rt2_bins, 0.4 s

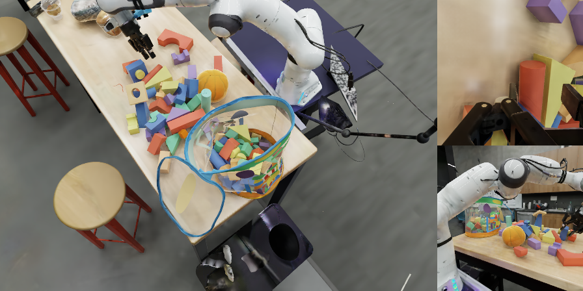R 491 -401 73, -18 57 -80, -29 75 60, 50. Camera 770 551 1073, -25 -38 -89, -83 55 0

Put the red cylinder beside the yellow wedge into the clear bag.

0 123 141 111 127 131 130 106
